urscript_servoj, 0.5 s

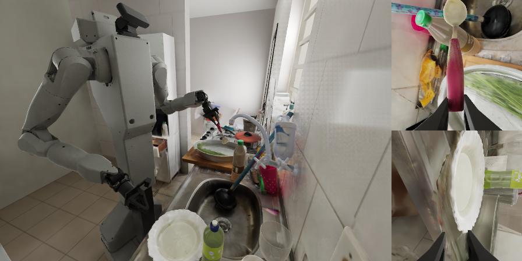R joints 31 -28 18 111 67 -17 5, 395 -185 67, 90 14 -42, 42 -2 91, 23. L joints -36 30 27 -139 -32 29 60, 376 373 299, 68 -11 -72, -68 -47 -57, 16. Torso joints -57. Base. Head 24 58. Camera 883 -434 601, -61 72 -34, 76 65 0
servoj([0.5413, -0.4809, 0.3199, 1.9401, 1.1652, -0.3046, 0.0840]) # right
rq_move(189) # right
servoj([-0.6198, 0.5217, 0.4726, -2.4182, -0.5561, 0.5018, 1.0497]) # left
rq_move(211) # left
set_torso([-0.057])
set_base([0.000, 0.000, 0.0000])
set_head([0.4177, 1.0196])

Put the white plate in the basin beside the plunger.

servoj([0.5216, -0.4886, 0.3451, 1.9288, 1.2168, -0.3199, 0.0968]) # right
rq_move(188) # right
servoj([-0.6521, 0.5091, 0.5013, -2.4368, -0.5818, 0.5050, 1.0297]) # left
rq_move(255) # left
set_base([0.000, 0.000, -0.0005])
set_head([0.4174, 1.0215])
